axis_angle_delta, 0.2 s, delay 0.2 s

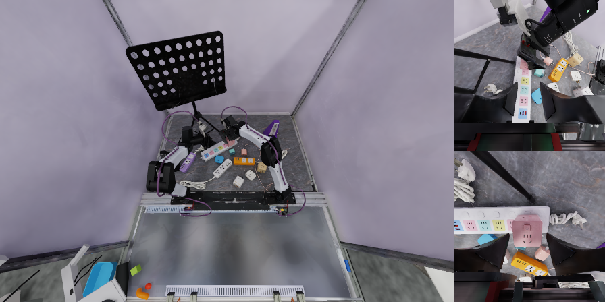R 420 14 85, 39 25 -88, 53 -85 0, 89. L 359 136 170, 49 -81 -33, -80 -57 21, 49. Camera -151 35 941, 48 0 -88, 0 -100 -1

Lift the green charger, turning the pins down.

right position: -2.2 -0.4 5.3; rotation: 0.24 -0.29 -0.93 9.1; gripper: 8.0
left position: 0.0 0.0 0.0; rotation: -0.24 0.54 0.81 0.1; gripper: 4.9
